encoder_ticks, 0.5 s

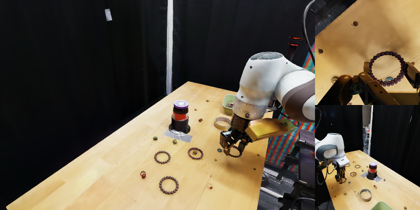R joints 15 12 4 -149 -5 164 58, 412 150 43, 3 -1 -100, 58 82 1, 59. Camera 357 658 484, 55 -67 -50, -78 -63 -1
2222,2187,2095,348,1995,3919,2710,59

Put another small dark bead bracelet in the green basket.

2119,2137,2090,348,2055,3853,2537,19
